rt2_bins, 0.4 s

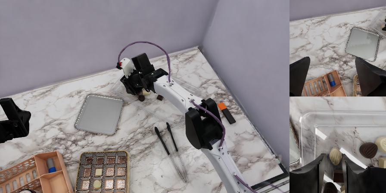R 621 -110 28, 56 46 -69, 63 -78 -1, 29. L 434 251 336, 89 -18 -42, -19 -98 1, 87. Camera 122 -9 765, 50 -18 -85, -33 -94 0

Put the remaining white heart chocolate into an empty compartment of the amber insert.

0 128 129 128 128 128 128 171 128 128 128 128 128 128 0
